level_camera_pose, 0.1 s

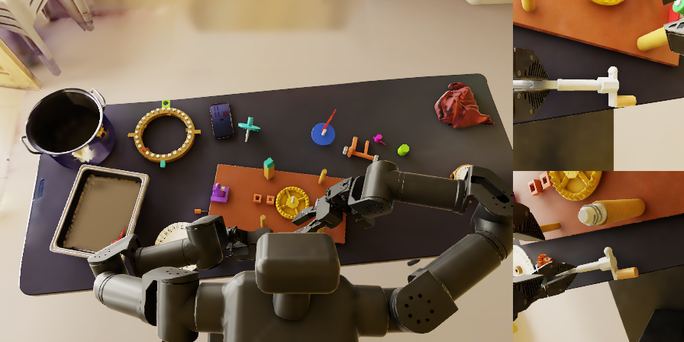R 102 1189 303, -60 78 -15, -17 -31 -93, 43. L 6 1313 246, 44 90 0, 0 0 -100, 11. Camera 1351, -2 92 39, 100 2 0
R526797326440578485483469407043 L502828311544590500500500400011

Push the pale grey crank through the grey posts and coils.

R529783337436574481473455415044 L502818313546589503493507401000
